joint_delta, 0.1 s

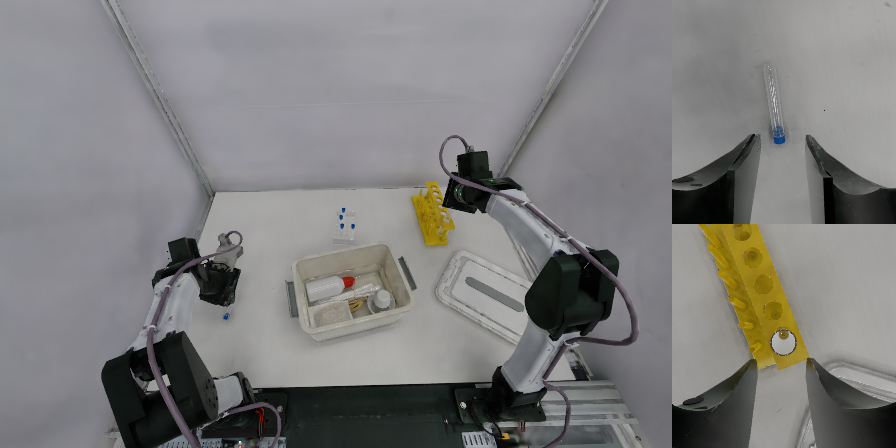R joints 7 107 96 -35 19 19, 493 -287 188, 69 -24 -68, -33 -95 0, 33. L joints 23 78 51 -40 18 38, 266 384 82, 45 -13 -88, -32 -95 -2, 31. Camera -76 73 802, 63 0 -77, -2 -100 -2

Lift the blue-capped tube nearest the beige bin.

R500500500500500500501 L510524483556507469499
